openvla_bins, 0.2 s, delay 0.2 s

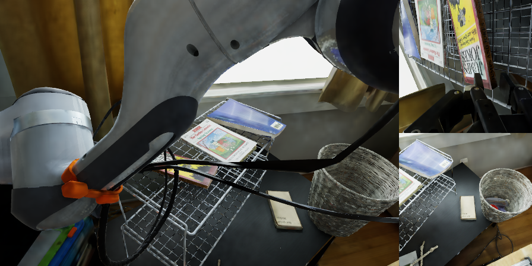R -143 76 614, 48 16 86, -45 89 8, 27. Camera 870, 7 -80 -60

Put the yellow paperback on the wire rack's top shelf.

128 128 129 125 126 130 112
